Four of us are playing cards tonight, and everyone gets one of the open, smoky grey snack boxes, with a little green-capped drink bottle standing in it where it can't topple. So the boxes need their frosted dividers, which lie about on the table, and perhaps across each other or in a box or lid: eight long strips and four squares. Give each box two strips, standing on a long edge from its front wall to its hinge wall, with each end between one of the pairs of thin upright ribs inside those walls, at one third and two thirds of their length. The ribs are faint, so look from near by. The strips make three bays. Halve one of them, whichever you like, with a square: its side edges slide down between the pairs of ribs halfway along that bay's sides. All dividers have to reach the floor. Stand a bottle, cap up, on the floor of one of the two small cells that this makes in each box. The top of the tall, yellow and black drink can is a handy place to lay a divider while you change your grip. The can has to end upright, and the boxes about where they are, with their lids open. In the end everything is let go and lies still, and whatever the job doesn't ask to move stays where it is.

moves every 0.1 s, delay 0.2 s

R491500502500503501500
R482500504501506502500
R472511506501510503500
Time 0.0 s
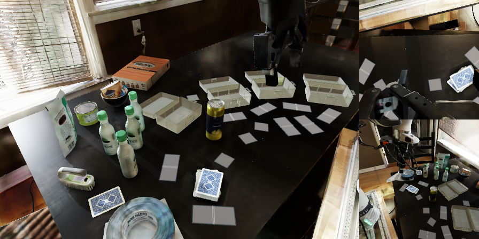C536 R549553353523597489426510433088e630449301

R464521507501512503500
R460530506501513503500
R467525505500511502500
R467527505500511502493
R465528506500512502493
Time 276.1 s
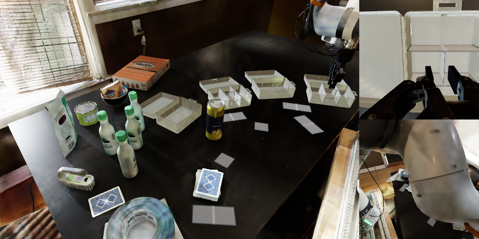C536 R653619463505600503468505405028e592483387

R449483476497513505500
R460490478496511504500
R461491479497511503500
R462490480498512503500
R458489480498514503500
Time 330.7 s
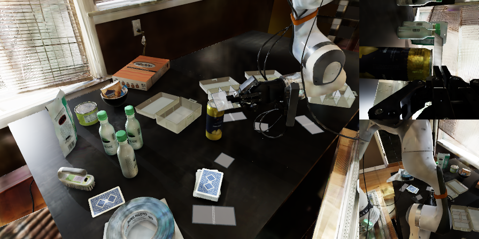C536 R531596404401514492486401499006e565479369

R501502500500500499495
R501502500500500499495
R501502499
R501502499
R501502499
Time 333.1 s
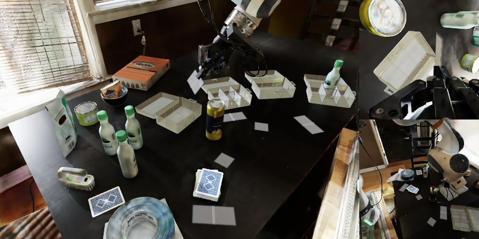C536 R508584421442580488422441483005e569459339

R481521526507491470495
R482523527508492469495
R485525525508492470495
R488526522507492472495
R493524518505493475495
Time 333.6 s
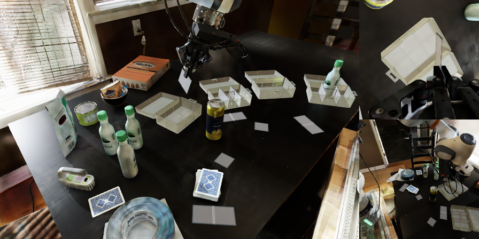C536 R498587428469595493409468473005e555468335

R500523513502494479495
R505520509500495483495
R508517505499496486495
R510515503498496488495
R510513501498496489495
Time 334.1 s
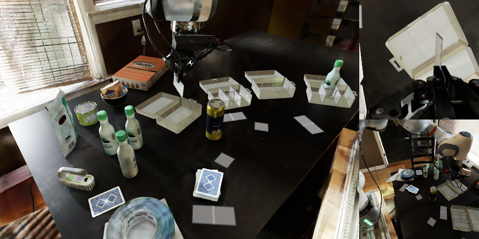C536 R492594433488599501406489467005e544480334

R510513500498496489495
R509513500497497490495
R509510499497497491495
R509508498497497492495
R510506497496497492495
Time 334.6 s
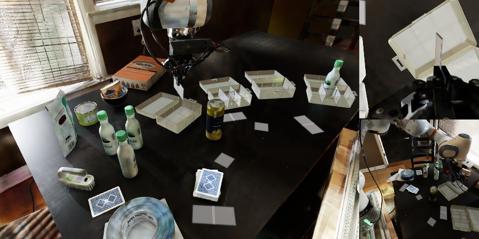C536 R492598435493600503406495466005e542484333

R510504497496497493495
R510504497496497493495
R510504497496497493495
R509504497496498494495
R507504497497499495495
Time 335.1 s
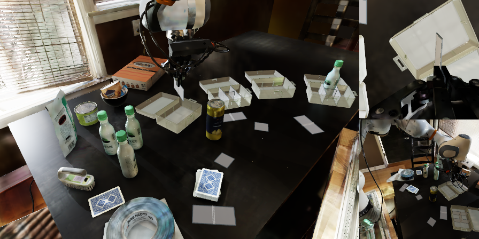C536 R493599435496600503406497465005e541485334

R504503497497500497495
R502502498
hold
hold
hold
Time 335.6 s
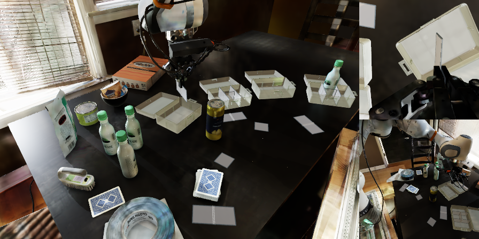C536 R495600434501600500407501464005e540487334

R499499499
R499499498
R499499498
R499499498
R499499498
hold
R499499498
R502502498e502497501
R509510498498501499495e504496508
R518521497497502496495e507495518
R526533496495503494495e512493529
R529539495494504494495e518490539
R524538495495504496495e524487545
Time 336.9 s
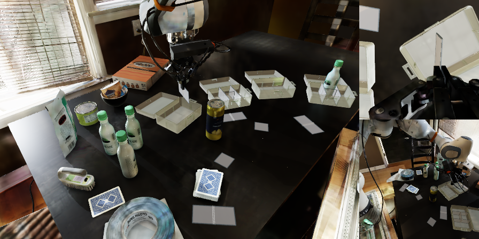C536 R498603434505600498406504465005e541487337

R516532495496503498495e530484547
R504521494498501501495e535481545
R496515492499499503495e537480542
R489510493502498505495e537483538
R480503495504497508495e536484532
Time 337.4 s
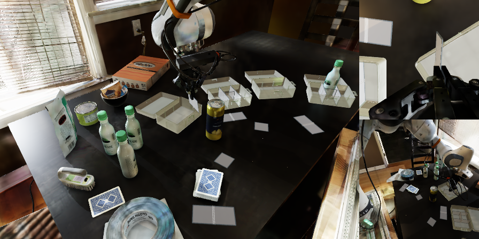C536 R505613434512599492406509468005e548484352

R475494496505497509495e534484525
R474486497506497509495e531484518
R478482497506497509495e527484512
R484486495504497507495e520487506
R492495492502498505495e512490502
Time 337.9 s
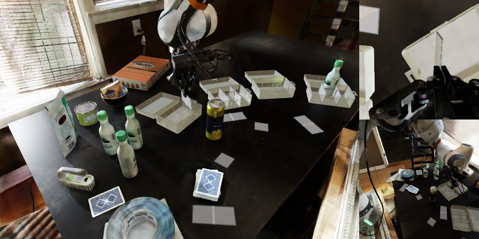C536 R498610436505600497406504465005e560479364

R498503489501499503495
R500508488
R501510487
R501509488
R501509489
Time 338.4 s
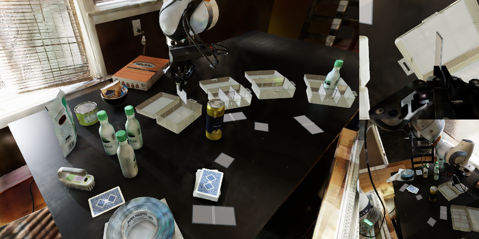C536 R494605437501600499406501465005e564476366

R502507490
R502504493
R501500497
hold
R500498501
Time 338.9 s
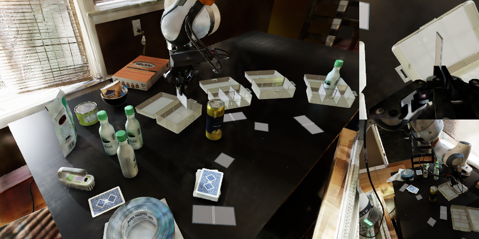C536 R495608434500600500407500464005e564476365

hold
hold
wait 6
R501504501501499499495
R502507501503499499495
R502510500504499499495
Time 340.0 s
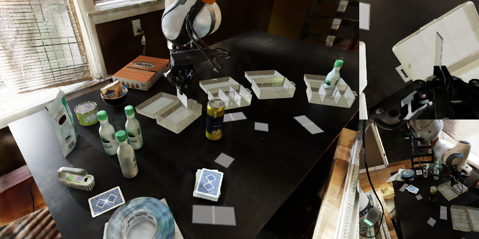C536 R495607434500600500407500464005e565475365

R502511500505500499495
R501512500504500500495
R500512501
R500509502
R499509503
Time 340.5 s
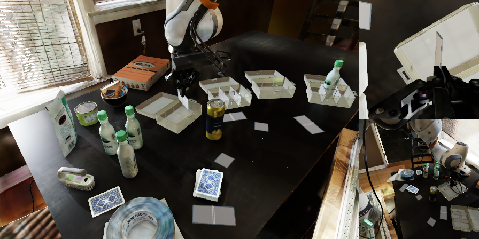C536 R496610434500600503407501463005e564476365

R499509504
R499508504
R499506504
R499504504
R499503504
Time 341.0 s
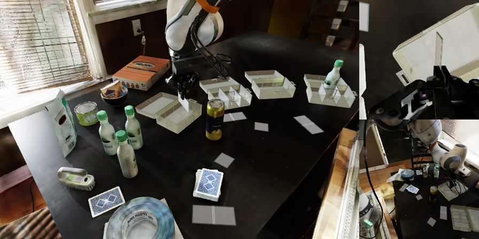C536 R496612433500600503407501463005e564476365

R499502504
R499503504
R499502503
R499501502
R499500502
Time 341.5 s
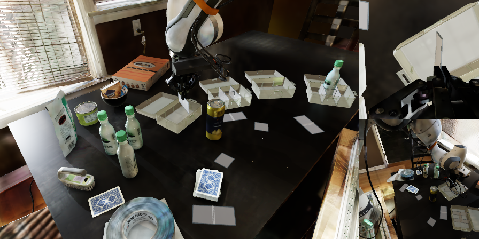C536 R496613434500600504407502463005e563477365

R499500502
R499500501
R498500501
R498500501
hold
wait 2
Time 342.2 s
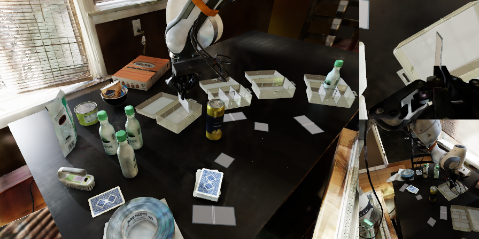C536 R496613434500600505407502463005e563477365

hold
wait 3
R501499499499493500495
R501500498500485500495
R502500498500478500495
R502501499500475500495
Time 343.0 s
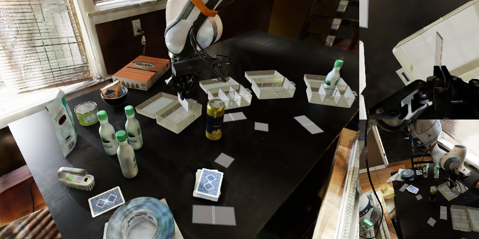C536 R496613435500600505408502461005e563477365

R503501500499473500495
R504502501499472501495
R504502501500472501495
R503502501500472501495
R502502500500479501495
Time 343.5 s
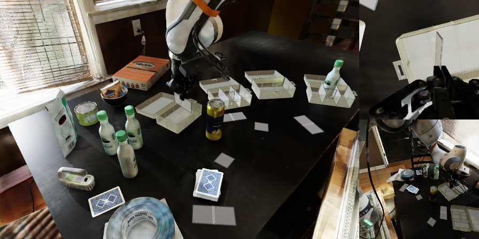C536 R496614434500600505422503437005e564478366

R501501499500486501495
R501500499500492501495
R500500499500495501495
R500499499500496502495
R501499500500496501495
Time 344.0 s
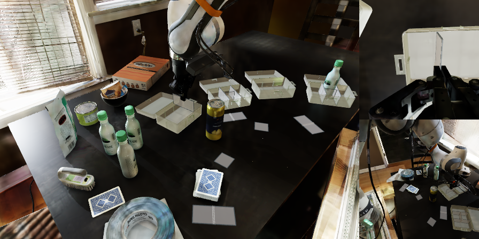C536 R496614435499600504435503424005e565478368

R502500500500497501495
R502500500
R502500499
R501500498
R501500497
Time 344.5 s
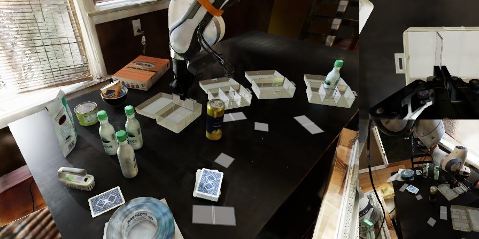C536 R496614435498600504438502422005e566478369

R501500498
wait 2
R501498500
R501500500
R501502500
R501502500
R501503500
R501503500
R500504500
R500504501
R500505501
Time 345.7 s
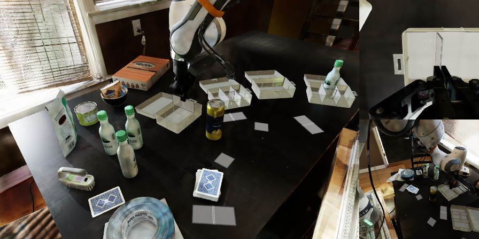C536 R496615434498600504438502422005e566478369

R500505501
R500506501
R500507501
R500508501
R500508501
R500509502
R499507502
R499506502
R499505503
